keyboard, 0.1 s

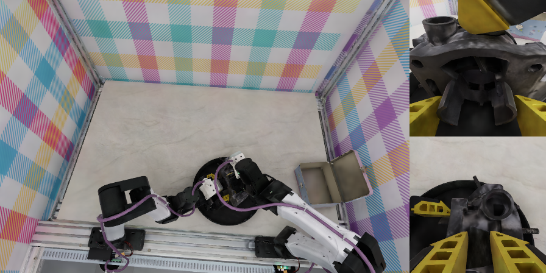R 121 863 316, -30 77 57, 88 -1 48, 22. L 75 933 287, 81 32 49, 51 2 -86, 75. Camera 1000, 1 88 48, 100 -1 0

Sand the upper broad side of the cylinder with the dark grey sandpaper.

R> d4 w3 k1 q1 j1 x5 L> x5
